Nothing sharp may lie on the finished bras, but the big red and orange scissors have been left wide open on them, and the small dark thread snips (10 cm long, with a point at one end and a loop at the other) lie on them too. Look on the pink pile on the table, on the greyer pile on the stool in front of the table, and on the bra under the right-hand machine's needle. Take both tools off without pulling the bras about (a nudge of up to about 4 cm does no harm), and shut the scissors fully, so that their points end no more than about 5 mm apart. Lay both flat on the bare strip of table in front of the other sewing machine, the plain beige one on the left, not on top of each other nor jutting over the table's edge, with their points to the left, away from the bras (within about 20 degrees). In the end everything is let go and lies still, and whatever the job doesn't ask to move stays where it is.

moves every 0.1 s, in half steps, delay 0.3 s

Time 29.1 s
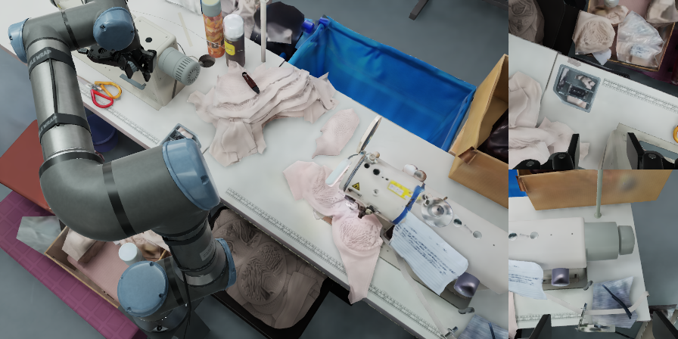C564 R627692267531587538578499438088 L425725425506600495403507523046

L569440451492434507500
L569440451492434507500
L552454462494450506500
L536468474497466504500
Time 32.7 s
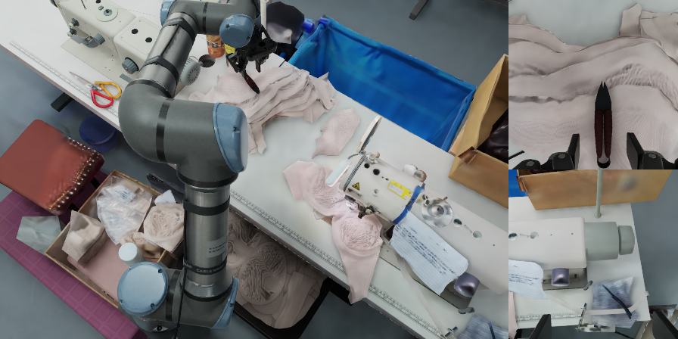C564 R627692267531587538578499438088 L497762458505599490413500451046

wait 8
L500502500
L502504499
L501506497
L501508497
L501508497
L501508497
L502506499
L502506499
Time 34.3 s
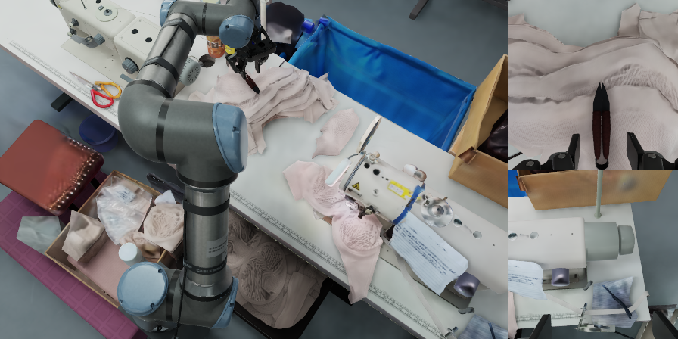C564 R627692267531587538578499438088 L496763457505599490413500451046

L502506499
L502506499
L502508499
L502508499
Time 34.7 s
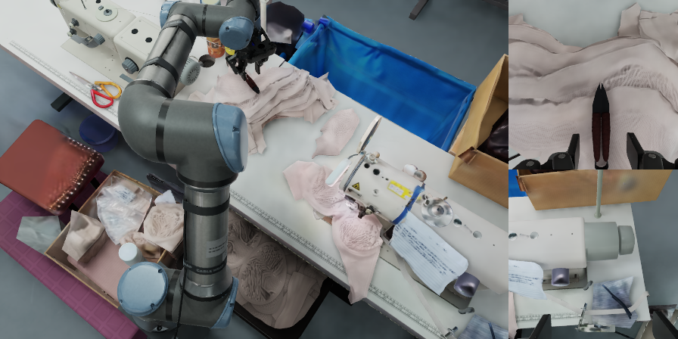C564 R627692267531587538578499438088 L496763457505599490413500451046

L501508497
L501508497
L501508497
L502508499
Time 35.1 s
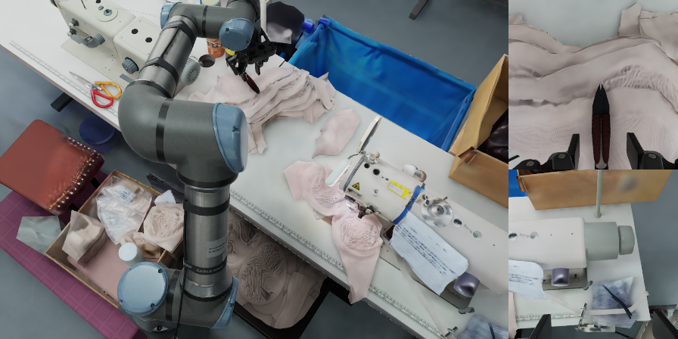C564 R627692267531587538578499438088 L497764457505599490413500451046

L502506499
L502506499
L502508499
L502508499
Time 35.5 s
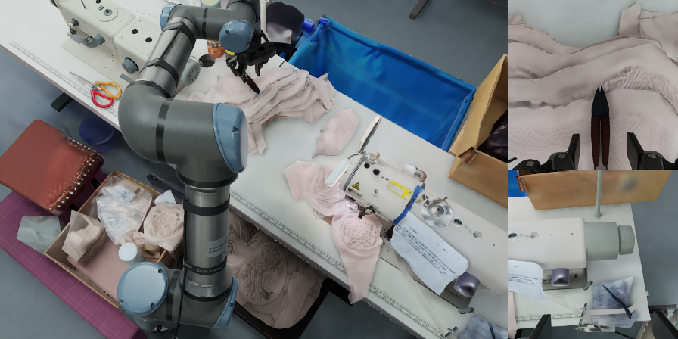C564 R627692267531587538578499438088 L496765456505599490413500451046

L502508499
L502510499
L502510499
L502510499
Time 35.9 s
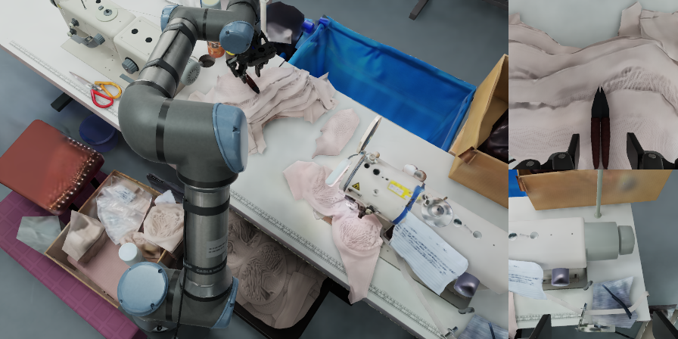C564 R627692267531587538578499438088 L497766456505599490413500451046

L502510499
L502510499
L502510499
L502512499
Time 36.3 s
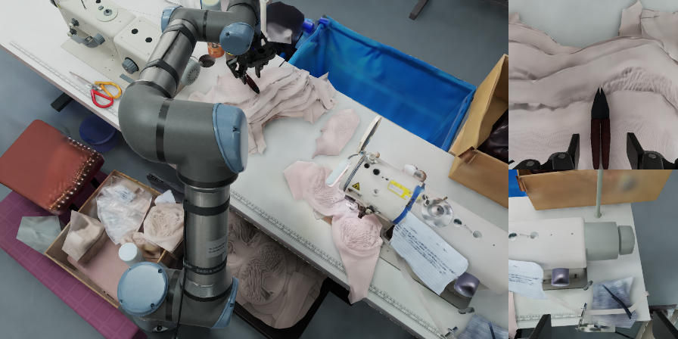C564 R627692267531587538578499438088 L497767456505599490413500451046

L502512499
L502512499
L502512499
L502512499
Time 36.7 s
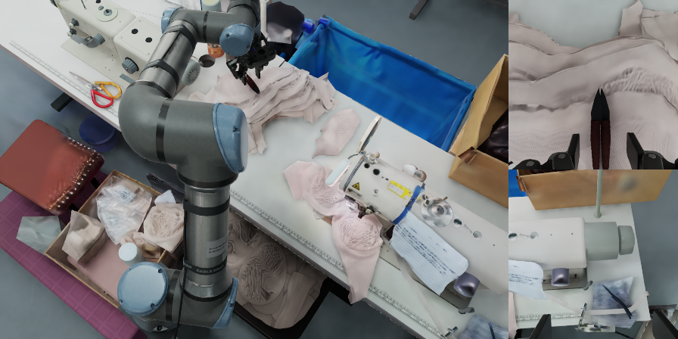C564 R627692267531587538578499438088 L497767456505599490413500451046

L502512499
L500512500
L500510500
L500510500
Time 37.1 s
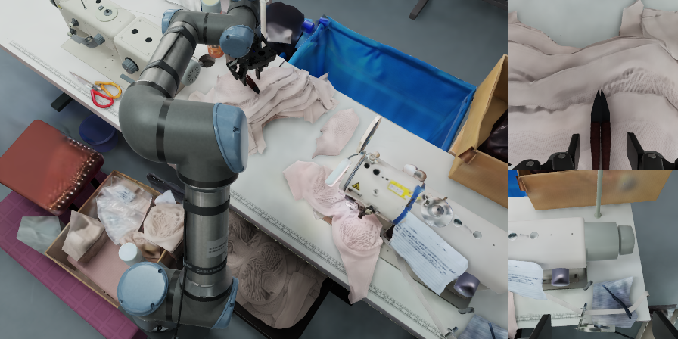C564 R627692267531587538578499438088 L497768456505599490413500451046

L500512500
L502512499
L502512499
L502512499
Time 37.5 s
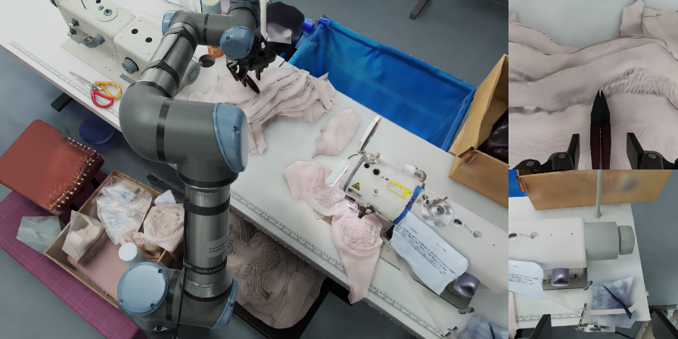C564 R627692267531587538578499438088 L497769455505599490413500451046

L502512499
L502512499
L502512499
L502512499
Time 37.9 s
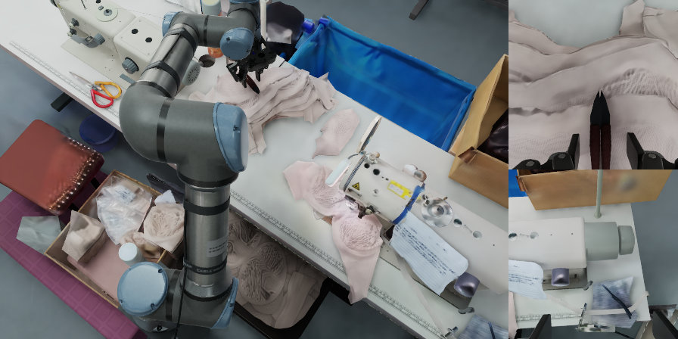C564 R627692267531587538578499438088 L497770455505599490413500451046

L502512499
L502512499
L503512501
L501510502502500499460
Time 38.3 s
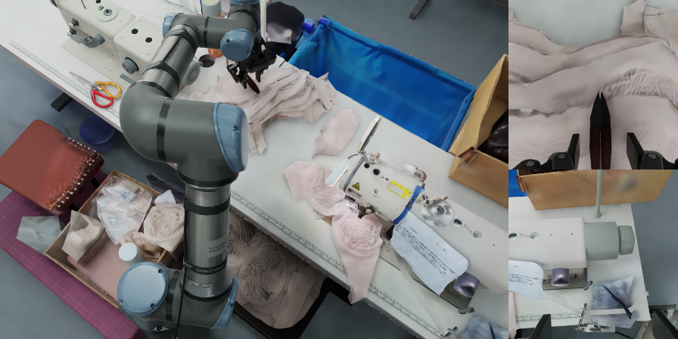C564 R627692267531587538578499438088 L497771455505599490413500451046

L501508502502500499460
L501506502502500499460
L500504500
L500502500500500500464
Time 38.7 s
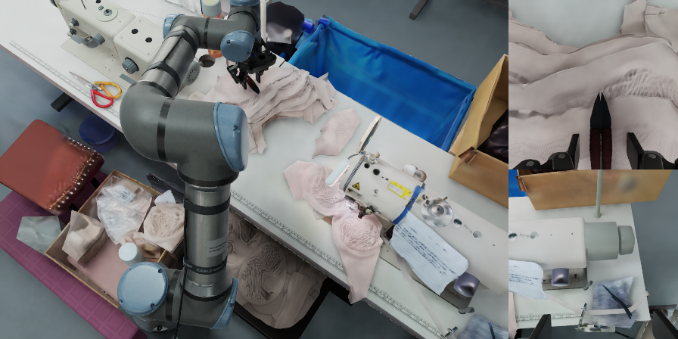C564 R627692267531587538578499438088 L497772455505599490413500451046

L500502500500500500479
L500500500500500500480
L500500500500500500480
L500500500500500500480
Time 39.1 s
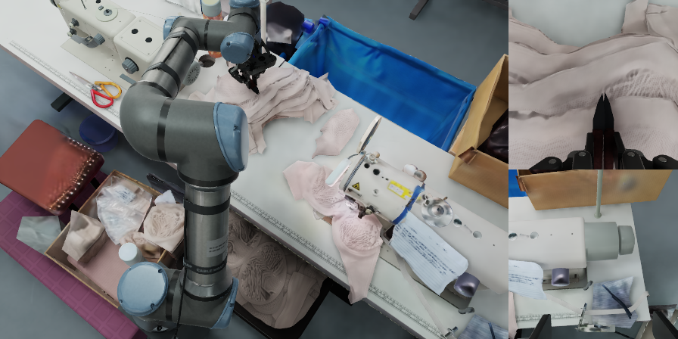C564 R627692267531587538578499438088 L497773455506599491413500451020

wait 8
L484466491500502500490
L465430482500506500490
L440400464504522498490
L419382451505538497490
L402376437507552496490
L393376428509560495490
L386378423509564495490
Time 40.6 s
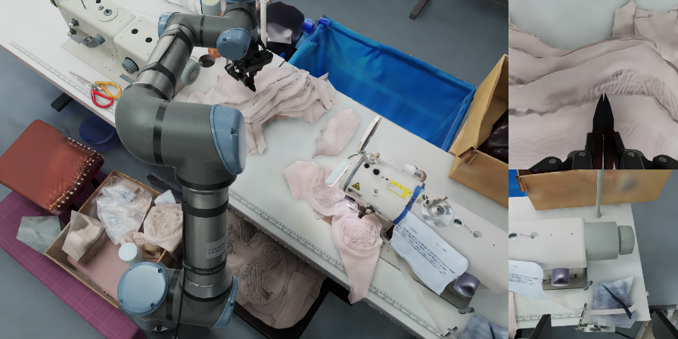C564 R627692267531587538578499438088 L494766453506599491411501454020

L412410439507550496490
L409412438507552496490
L406412435507552496490
L396404427507558496490
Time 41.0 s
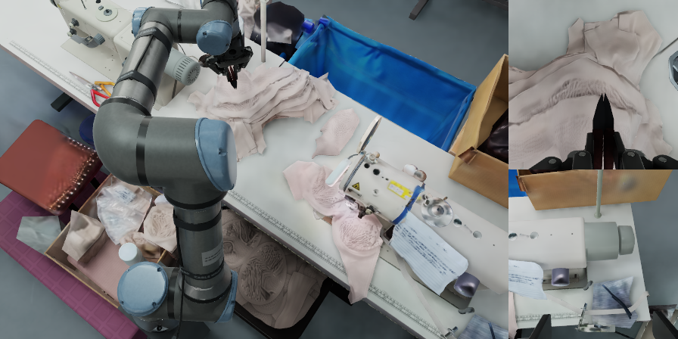C564 R627692267531587538578499438088 L481751445506600493403504476020

L386398421509562495490
L382394416510566497490
L378392414510568497490
L407418434508552498490
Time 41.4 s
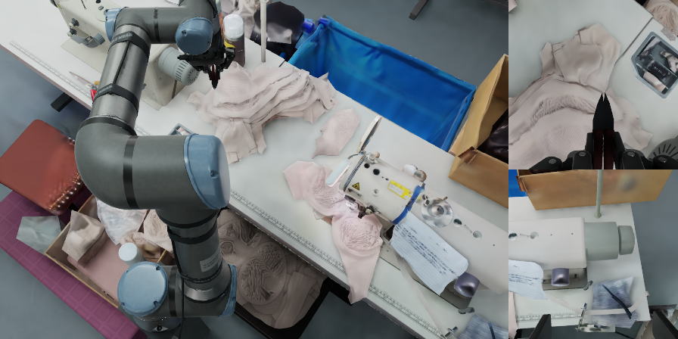C564 R627692267531587538578499438088 L470740438506600494400506498020

L406418432508552498490
L404418432508552498490
L394410423508558498490
L384404417508562498490
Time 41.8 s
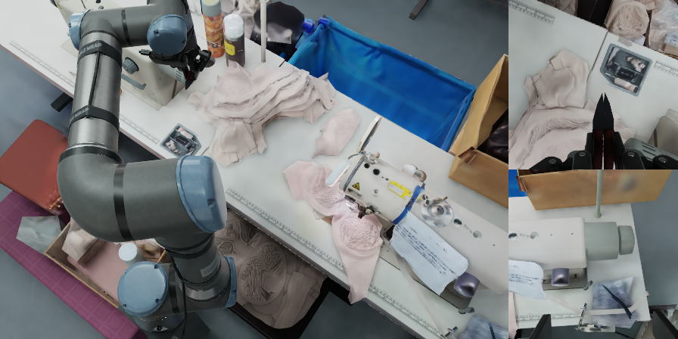C564 R627692267531587538578499438088 L456728428506600497403507525020

L380400413509566500490
L377398412509568500490
L406420432509552500490
L406420432509552500490
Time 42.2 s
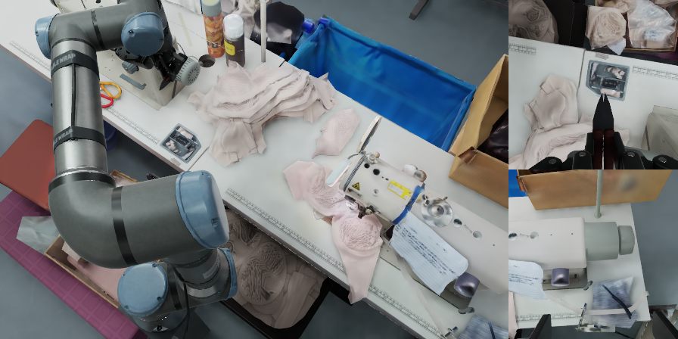C564 R627692267531587538578499438088 L444718420507600498412507546020

L435442451506536499490
L454460466504524500490
L473476480503514501490
L486486492502508499490
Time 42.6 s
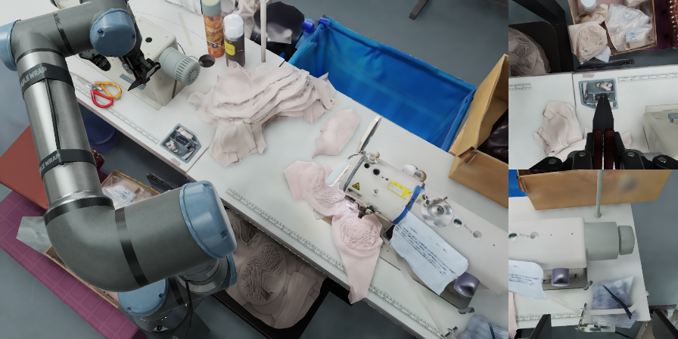C564 R627692267531587538578499438088 L431707411507600500426505567020

L494492497
L497496499
hold
hold
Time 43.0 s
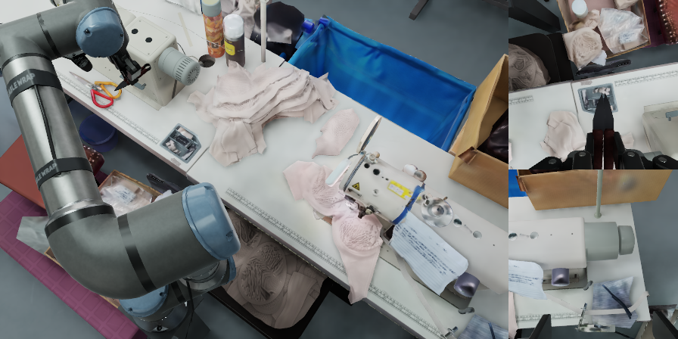C564 R627692267531587538578499438088 L427704407507600501431504572020

hold
hold
L497504504
L493514513501504502490
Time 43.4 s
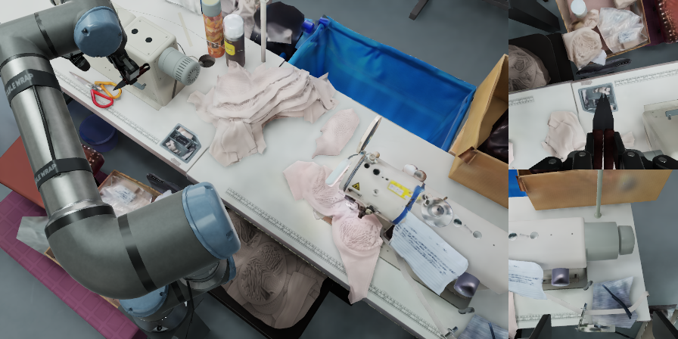C564 R627692267531587538578499438088 L426703407508600501432504573020

L486528524501512502490
L475548538503522501490
L465570553504532500490
L455590568504542500490
L444610578507550501490
L439628585507558501490
L434644588510564501490
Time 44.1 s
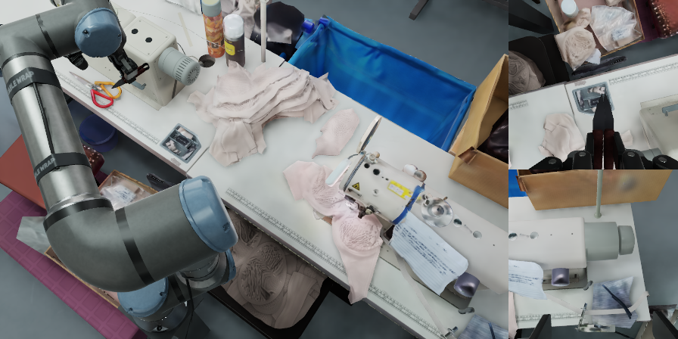C564 R627692267531587538578499438088 L424707411507600502438503578020

L430658588510570501490
L428670585512574500490
L428680580513578502490
L428686573513580502490
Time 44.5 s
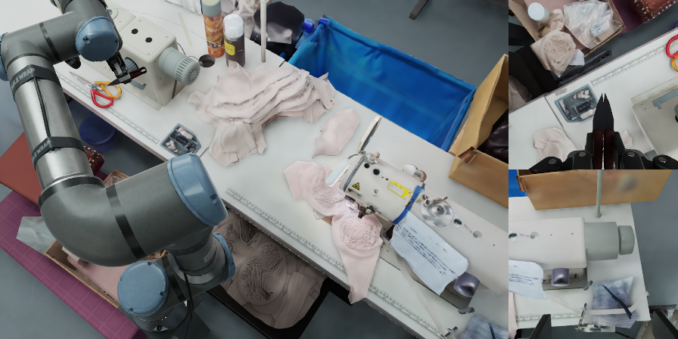C564 R627692267531587538578499438088 L417721421508600504457500590020

L432690564512580505490
L437690555512580505490
L442688543512578505490
L447682533512576505490
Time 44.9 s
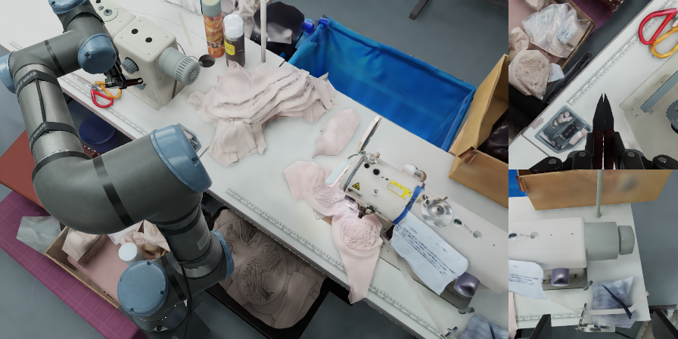C564 R627692267531587538578499438088 L408742432508599506488495599020

L454674525512572505490
L461662517510568506490
L466648509510562506490
L472630504509554504490
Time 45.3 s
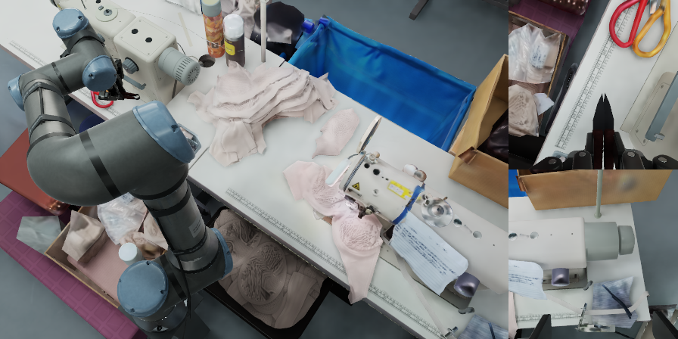C564 R627692267531587538578499438088 L401764438509599509521490597020

L478612501507546505490
L485590497506538503490
L489566497504528503490
L494544497503518501490
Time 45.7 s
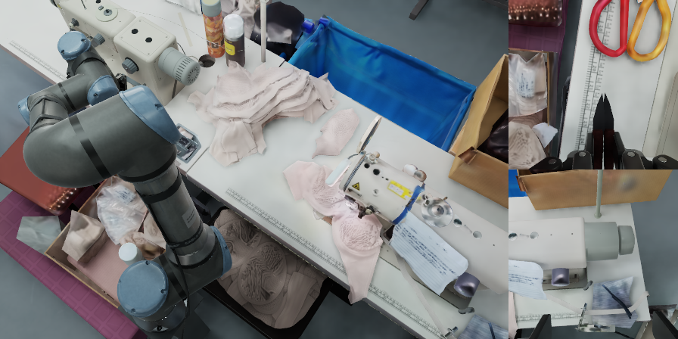C564 R627692267531587538578499438088 L396781440509599511546486588020

L498526496501510502490
L501516497
L501510497
L501508497
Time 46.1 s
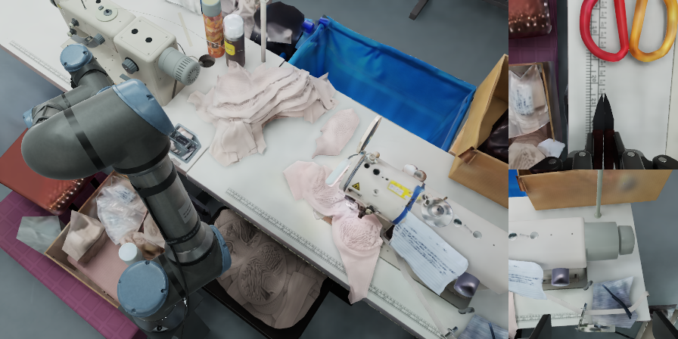C564 R627692267531587538578499438088 L395790440509599512557485581020

L501506497
L501504497
hold
hold
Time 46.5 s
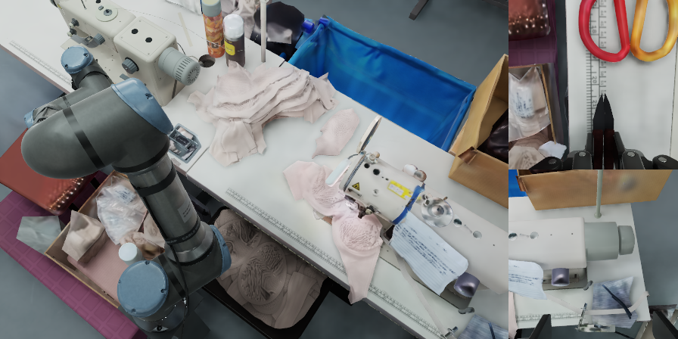C564 R627692267531587538578499438088 L394791440509599512558485580020

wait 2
L501500502
hold
L502502504
L502504504
L502506504
L500506504
L501506506
L501508506
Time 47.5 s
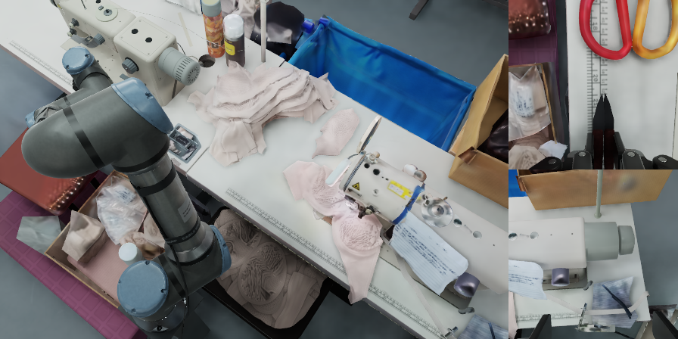C564 R627692267531587538578499438088 L395792439509599512558485580020

L501506506
L501506506
L500506504
L500506504
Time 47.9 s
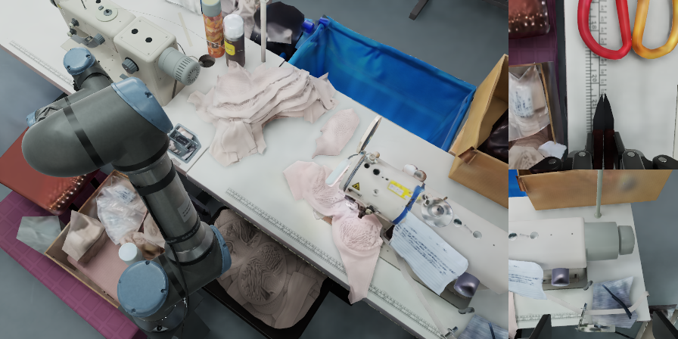C564 R627692267531587538578499438088 L395793440509599512558485580020

L500506504
L500506504
L502508504
L503508505
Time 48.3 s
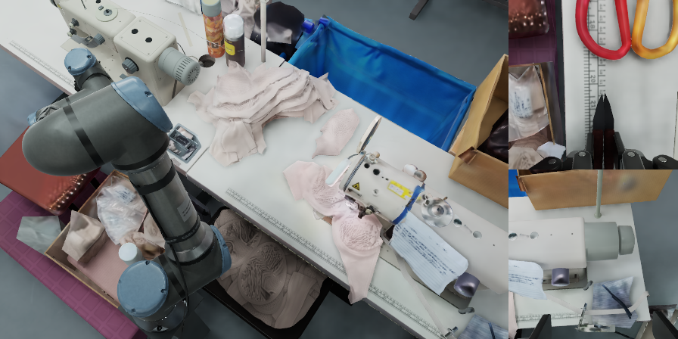C564 R627692267531587538578499438088 L395794440509599512558485580020

L503508505
L502506504499500498490
L500504504499500498520
L499502503499500498520
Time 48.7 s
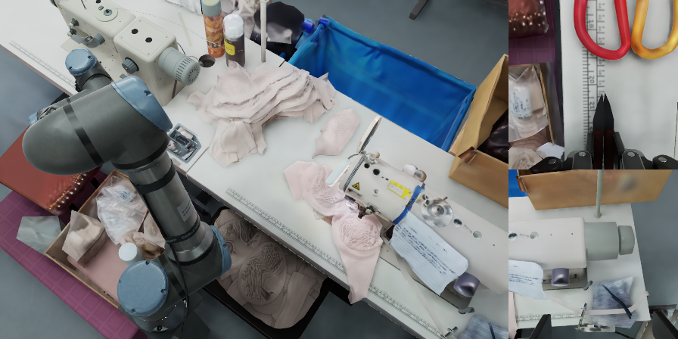C564 R627692267531587538578499438088 L396795440509599512558485580020

L499502503500500500520
L499500503502500499520
L499500503502500499519
hold
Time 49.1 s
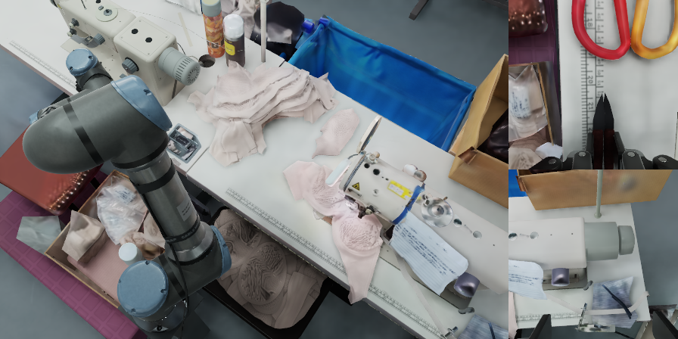C564 R627692267531587538578499438088 L396795441509599511558485580021

hold
hold
hold
hold
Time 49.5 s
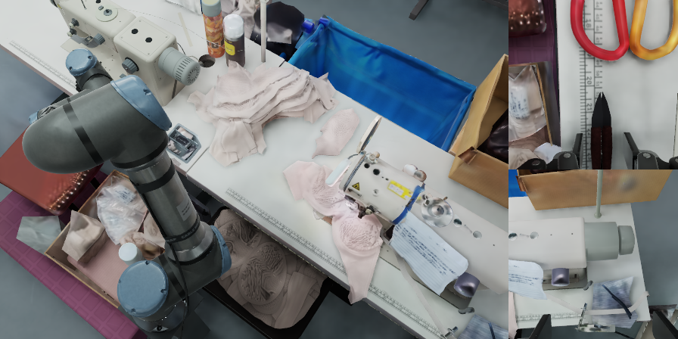C564 R627692267531587538578499438088 L396795441510599512558485580040

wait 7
L496466493
L492434489
L484396479
L476366472
L469350464
L466342459
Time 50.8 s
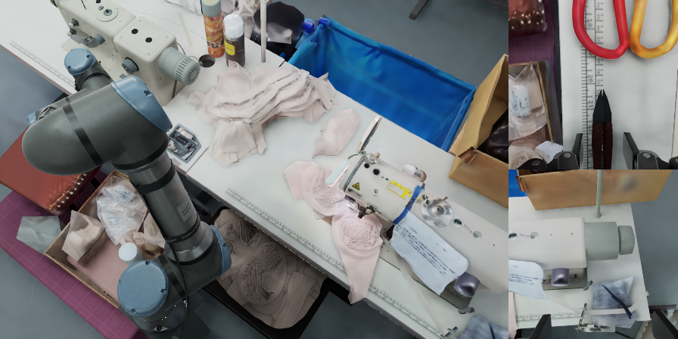C564 R627692267531587538578499438088 L396793440510599512558485580040

L473378467
L483414477
L491450487
L494472494
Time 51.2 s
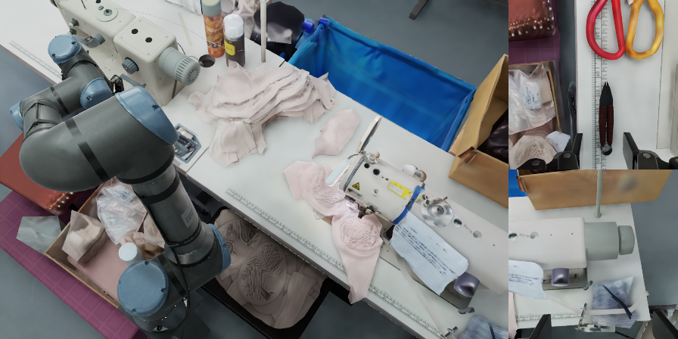C564 R627692267531587538578499438088 L392776436510599512558485580040

L497486499
L498490501
L498494501
hold
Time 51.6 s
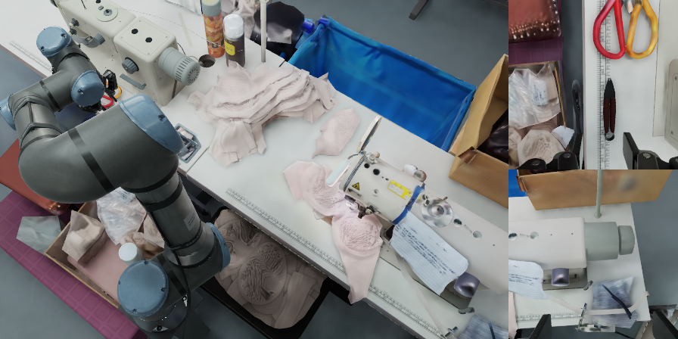C564 R627692267531587538578499438088 L391769434510599512558485580040

hold
hold
hold
hold
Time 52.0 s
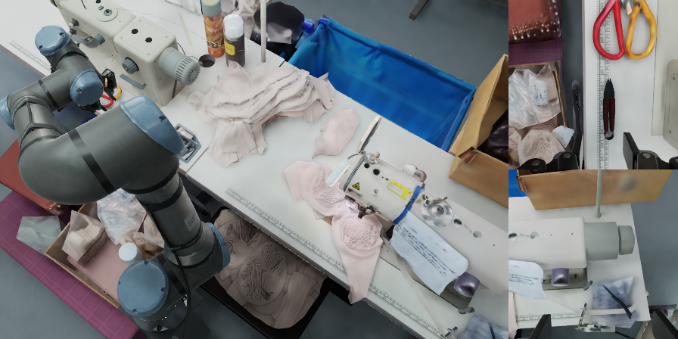C564 R627692267531587538578499438088 L391768434510599512558484580040

hold
hold
hold
hold
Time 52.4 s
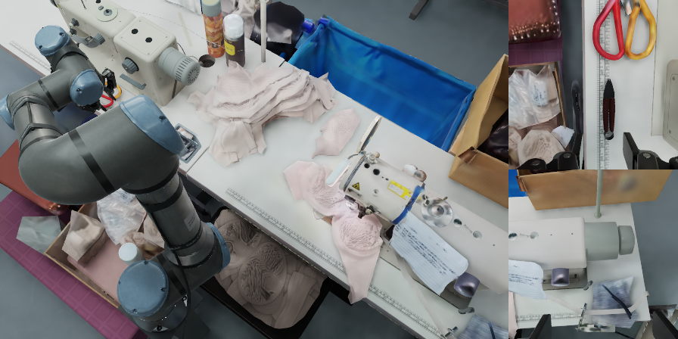C564 R627692267531587538578499438088 L391768434510599512558484580040

hold
hold
hold
hold
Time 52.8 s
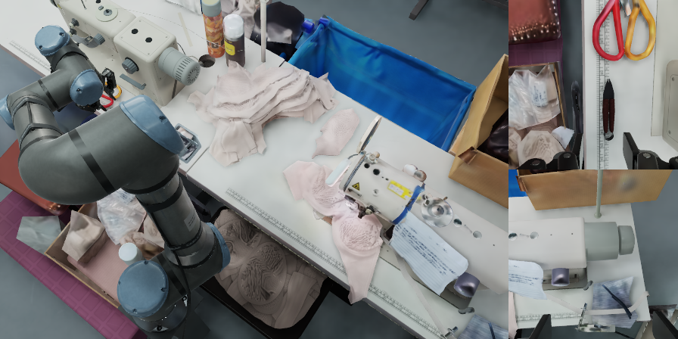C564 R627692267531587538578499438088 L391768434510599512558484580040

hold
hold
hold
hold
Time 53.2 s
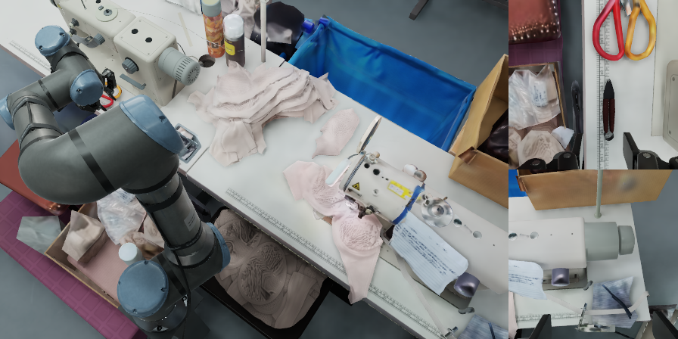C564 R627692267531587538578499438088 L391768434510599512558484580040

done
